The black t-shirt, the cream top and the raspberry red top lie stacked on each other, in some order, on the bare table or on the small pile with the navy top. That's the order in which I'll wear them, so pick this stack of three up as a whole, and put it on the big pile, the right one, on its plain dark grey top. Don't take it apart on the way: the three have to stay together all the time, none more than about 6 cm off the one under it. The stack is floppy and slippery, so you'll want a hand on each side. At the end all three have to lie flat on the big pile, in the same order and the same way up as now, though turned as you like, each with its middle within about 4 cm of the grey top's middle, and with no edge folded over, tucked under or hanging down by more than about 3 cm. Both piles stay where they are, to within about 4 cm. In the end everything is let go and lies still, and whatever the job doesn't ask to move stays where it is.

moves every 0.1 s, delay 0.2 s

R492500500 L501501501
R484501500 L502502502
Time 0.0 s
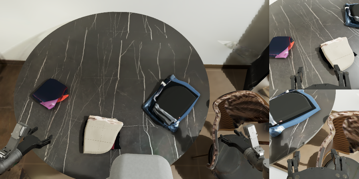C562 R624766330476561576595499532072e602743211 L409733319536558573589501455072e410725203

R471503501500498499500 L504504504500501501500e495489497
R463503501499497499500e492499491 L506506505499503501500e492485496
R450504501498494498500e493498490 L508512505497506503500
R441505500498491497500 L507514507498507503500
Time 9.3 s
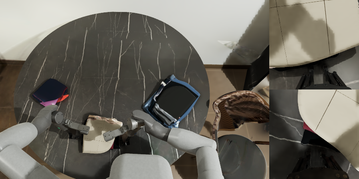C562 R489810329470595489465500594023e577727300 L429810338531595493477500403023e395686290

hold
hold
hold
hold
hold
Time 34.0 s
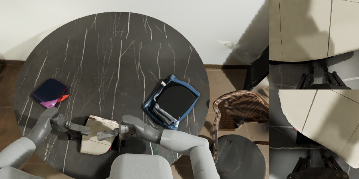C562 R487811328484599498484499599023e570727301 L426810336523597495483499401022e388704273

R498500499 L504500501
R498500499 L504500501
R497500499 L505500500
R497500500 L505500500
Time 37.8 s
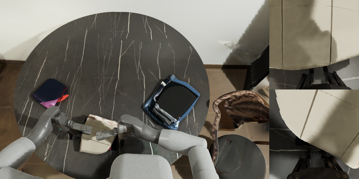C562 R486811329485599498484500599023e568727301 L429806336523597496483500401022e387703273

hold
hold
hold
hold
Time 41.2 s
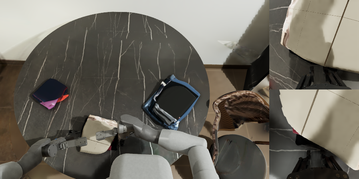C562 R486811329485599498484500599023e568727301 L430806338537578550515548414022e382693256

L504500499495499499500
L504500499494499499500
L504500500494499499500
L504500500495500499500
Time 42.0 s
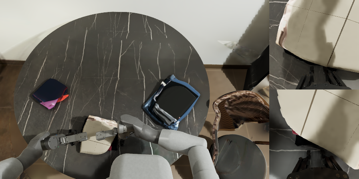C562 R486811329485599498484500599023e568727301 L430806337537585538519533408022e383693257

L504500500
L503501500
L503501499
L503501499
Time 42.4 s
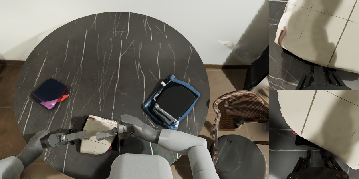C562 R486811329485599498484500599023e568727301 L431805337537586536520530407022e383694258

L503501499
L503501499
L503501499
L503501499497499499500
L503501499495498499500
L503501499494499499500
L503501499494499499500
L503501500494498498500
L503501500494498498500
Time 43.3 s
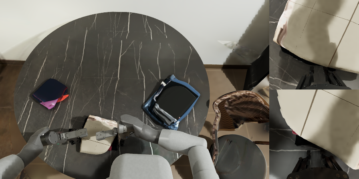C562 R486811329485599498484500599023e568727301 L431805336537588531523524406022e383695259

L503500500494498499500
L503500500494498499500
L503500500495498498500
L503501500495498498500
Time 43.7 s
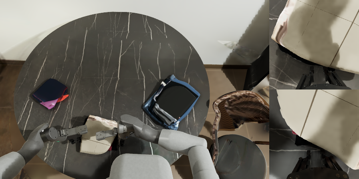C562 R486811329485599498484500599023e568727301 L431806336537589525527516405022e383696260

L503501499494498498500
L503501500494498498500
L503501500494498498500
L503501500494498498500
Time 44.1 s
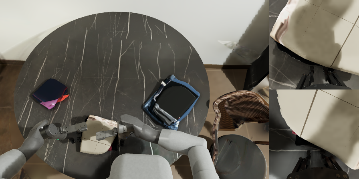C562 R486811329485599498484500599023e568727301 L431806336538590520531508405022e384697262

L503500500497500499500
L503500500
L502501499
L502501499
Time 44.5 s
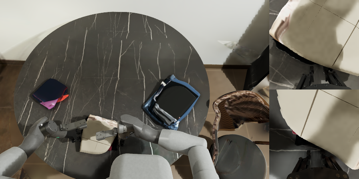C562 R486811329485599498484500599023e568727301 L431806336540591515533501406022e384699264

L502501499
L502501499
L502501499
L502501499
L502501499497500499500
L502501499494500498500
L502501499493500498500
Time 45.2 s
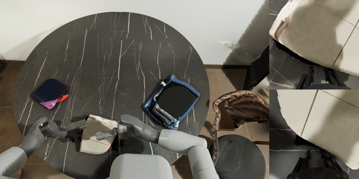C562 R486811329485599498484500599023e568727301 L431806336540591514533500406022e384699264

L502502500493501498500
L502502500494501498500
L502502500494500498500
L502501500493500498500
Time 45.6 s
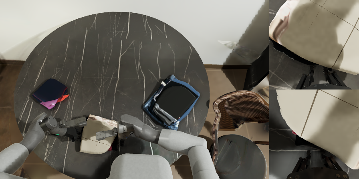C562 R486811329485599498484500599023e568727301 L431806336543590505532491406022e385701267

L502501500493500498500
L502501500494501498500
L502502500494501498500
L501502500494500499500
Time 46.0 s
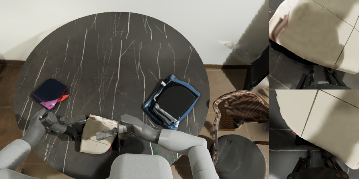C562 R486811329485599498484500599023e568727301 L432806335545589497531481407022e387704271

L501502499493500499500
L501502499493500498500
L500502499493500498500
L500502499493501499500
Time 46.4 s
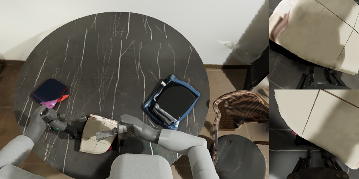C562 R486811329485599498484500599023e568727301 L432806336547587489530472409022e389706275

L500502499493501499500
L499502499496500499500
L498502499
L498501499
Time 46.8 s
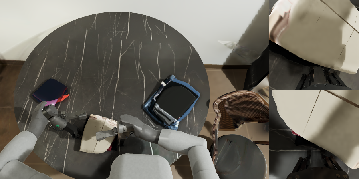C562 R486811329484599498484500599023e568727301 L433806335549585481529464411022e392708279

L498501499
L498501499
L498502498
L499501499
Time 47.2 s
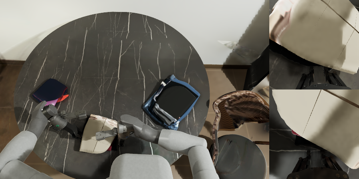C562 R486811329484599498484500599023e568727301 L433806335550585481528463411022e392709280

hold
hold
hold
hold
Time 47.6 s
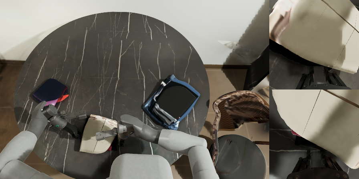C562 R486811329484599498484500599023e568727301 L432807335550585480529463412022e392709280

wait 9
L500500500501502499500
L499500500501504499500
L499500500502505498500
L500500501502505497500
L500500500502505498500
L500501500502505498500
